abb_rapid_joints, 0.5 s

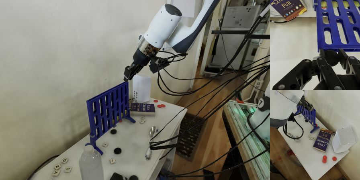R joints 0 12 -10 -133 -93 180 96, 584 -20 272, 54 -12 -83, 21 98 0, 31. Camera 326 569 503, 32 -85 -42, -93 -36 1
MoveAbsJ [-0.2,12.4,-10.2,-133.3,-92.8,180.2,96.0], vmax, fine, tool0;
g_MoveTo 31.2;

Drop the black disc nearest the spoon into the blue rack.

MoveAbsJ [-0.2,14.9,-10.2,-131.1,-93.5,180.9,96.7], vmax, fine, tool0;
g_MoveTo 0.0;
